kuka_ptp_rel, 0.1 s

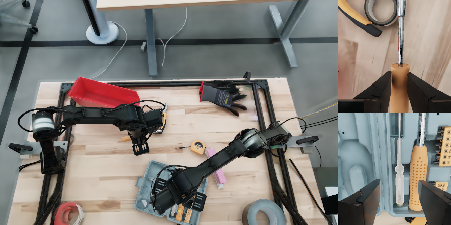R joints 24 140 128 -74 0 140, -197 -5 65, -3 7 -100, -45 -89 -5, 37. L joints 9 108 75 -53 -8 2, 77 112 62, 15 -6 -99, -98 -13 -14, 18. Camera -323 53 1052, 44 -7 -89, -14 -99 1

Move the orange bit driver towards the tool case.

R: GRIP(37.4)
L: PTP_REL {A1 -0.96, A2 4.25, A3 5.55, A4 -2.11, A5 -0.47, A6 -5.03}
L: GRIP(0.0)
